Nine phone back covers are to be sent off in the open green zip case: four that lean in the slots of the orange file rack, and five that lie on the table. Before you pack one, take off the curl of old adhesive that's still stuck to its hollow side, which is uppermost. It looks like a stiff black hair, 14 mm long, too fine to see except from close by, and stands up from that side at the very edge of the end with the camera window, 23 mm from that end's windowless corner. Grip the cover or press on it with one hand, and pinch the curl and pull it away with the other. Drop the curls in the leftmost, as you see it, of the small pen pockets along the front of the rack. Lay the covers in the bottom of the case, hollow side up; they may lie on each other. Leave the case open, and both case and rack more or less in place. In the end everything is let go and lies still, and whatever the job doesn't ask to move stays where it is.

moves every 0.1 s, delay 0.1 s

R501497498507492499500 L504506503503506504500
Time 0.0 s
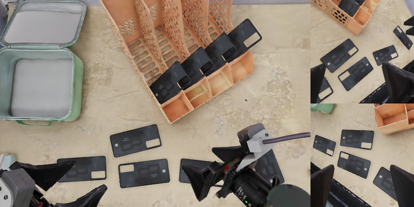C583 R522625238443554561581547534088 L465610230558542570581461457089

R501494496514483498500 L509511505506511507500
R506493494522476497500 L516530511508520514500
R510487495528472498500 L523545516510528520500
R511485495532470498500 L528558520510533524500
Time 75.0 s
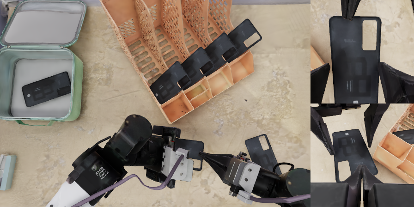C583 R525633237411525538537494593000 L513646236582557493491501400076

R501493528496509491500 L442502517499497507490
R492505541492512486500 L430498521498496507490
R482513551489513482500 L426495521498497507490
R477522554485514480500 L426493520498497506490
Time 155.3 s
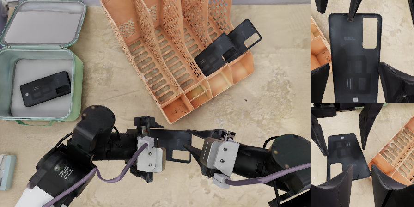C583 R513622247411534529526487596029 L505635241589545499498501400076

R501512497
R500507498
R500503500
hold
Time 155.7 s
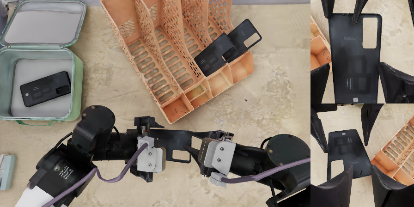C583 R513625246411536529526488596029 L505635241589545499498501400076

hold
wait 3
R500500499500500498472
R500500499501501497472
R500500499501501497483
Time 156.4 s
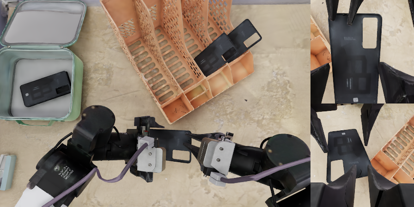C583 R513625246411536528526488596010 L505635241589545499499501400076

R501498500
R501498499
R501497499
R501497499
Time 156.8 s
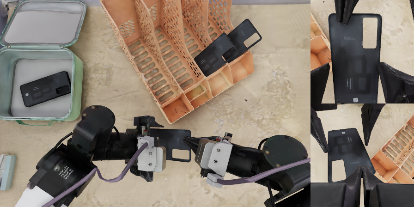C583 R513626246412537529526486596002 L504635242589546500499501400076

R501497499498501498499
R499491499 L501498499
R496486499 L501498500
R493483499
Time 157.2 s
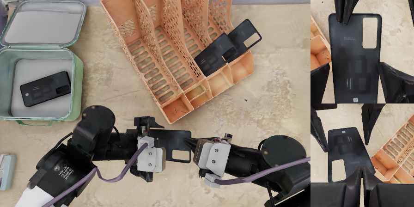C583 R513625245413539529526487596002 L505635241589545499498501400076

R491482499
R497480497500499501499 L498502500499500502490
R505480495 L496504499
R511482503498503501499 L479508503498500506490
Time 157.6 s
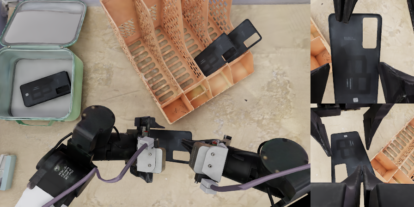C583 R511621244413541529525486596002 L505634241590544498498501400076

R512484510499507500499 L463512508497499509490
R508499524496513498499 L441512520497496513490
R502516534493517495499 L427510530498494514490
R496533542488520493499 L421511532497494515490
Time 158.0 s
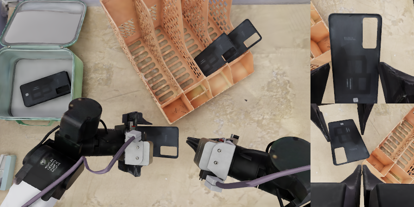C583 R514620247416544533531487594002 L494636245586550501501500400076

R493543547486522491499 L420518529495494516490
R490539548487523492499 L420522525492495516490
R489532550490523493499 L420522523492495517490
R488525546494519497499 L419520525493494517490
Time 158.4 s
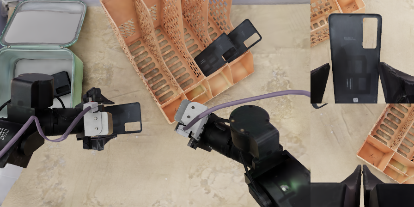C583 R513636258431561539546497588002 L471636259580559510512501401076

R488523542497516499499 L418520524493494518490
R490524531500511502499 L417520523492494518490
R490522524503507504499 L417520522491493518490
R491522518504504506499 L417520521490493517490
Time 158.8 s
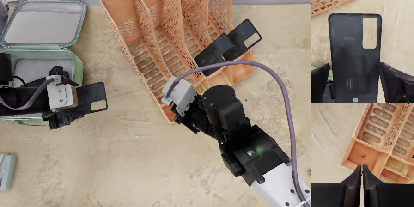C583 R512648267441569542557499582002 L447639272570569518521504402076

R493528512503503505499 L417519519489493517490
R496530506500502504499 L420519521490493515490
R497527504499502503499 L423520522492493515490
R497514504500502504499 L439532518494494512490
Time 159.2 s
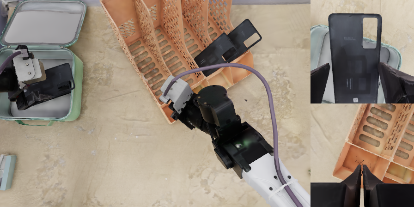C583 R511656269442569544558498581002 L423641284558578524531507405076

R496505505501502504499 L453542515496496510490
R496502504501502504499 L473556502494498506490
R497502503501502504499 L484565497494500504490
R497503503500502504499 L490565491492500502490
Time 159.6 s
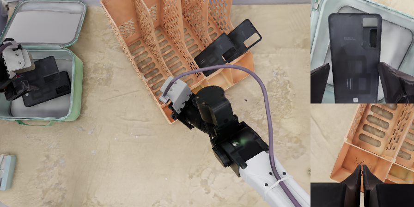C583 R511658270442568544558498581002 L411650290551582527534509407076

R497503502500502504499 L491558491493500502490
R498503502500502503499 L490544494495499503490
R498502501 L491536492495499502490
R498501501 L491527492494499502490
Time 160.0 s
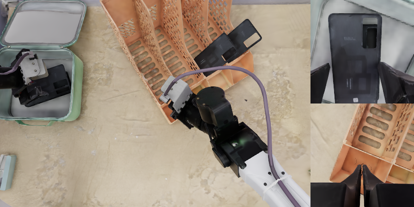C583 R510658270441567545560499580002 L411663289552582524534506406076

L492521491494499502490
L492519490494499502490
L492517489493499502490
L493517488493499502490
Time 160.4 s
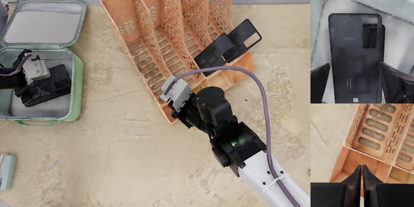C583 R510658271440566546561499580002 L411665290551582525534507406076

R501501498 L493516488493499502490
L494515489493499501490
L495512490494500500490
L498507492496500500490
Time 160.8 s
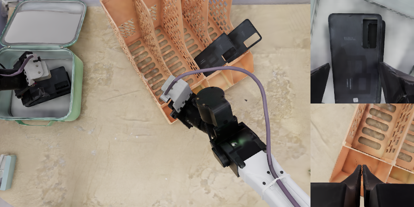C583 R510659271441566546561499580002 L409668288550584523535505406076

L500501495
L502497498
L502496500
L502496500
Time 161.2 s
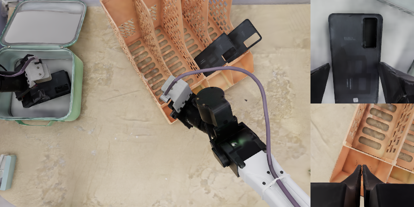C583 R510659271440566545560500580002 L408671287550585520535502406076

L502495501
L502496501
L502496502
L501496501
L501495502
L501496502
L501496502
L501496502
L501496502
L501496502
L501496502
L501496502
L501497501
L500498501
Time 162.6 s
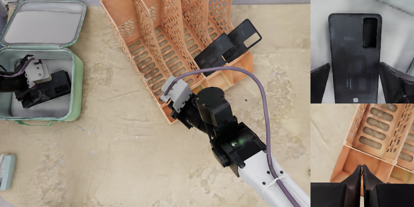C583 R510659270440566545560500580002 L408670286550585520535502406076

hold
hold
hold
R500499501500500500527 L500501501500500499514
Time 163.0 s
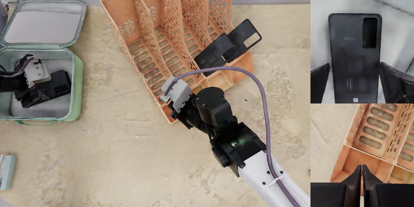C583 R510659270440566545560500580002 L408670286549585520535502406076

R500499501500500500527 L500501501500500500514
R499499501500500500523 L501500501500500500512
R499498501 L501500501
R499498501
